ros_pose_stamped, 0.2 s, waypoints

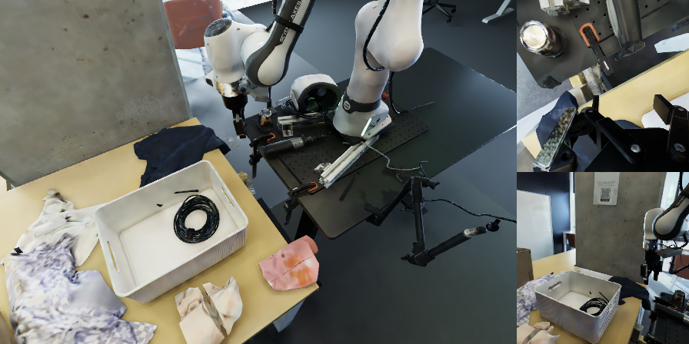R 402 -112 227, -13 3 -99, 41 91 -2, 74. Camera 669 495 868, -28 -53 -80, -88 47 0
pose: {position: {x: 0.4019, y: -0.1122, z: 0.2272}, orientation: {x: -0.210, y: -0.976, z: -0.002, w: 0.065}}
gripper: {position: 0.0743}

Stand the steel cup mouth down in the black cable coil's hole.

pose: {position: {x: 0.3585, y: -0.1312, z: 0.2353}, orientation: {x: -0.214, y: -0.976, z: -0.002, w: 0.047}}
gripper: {position: 0.0801}
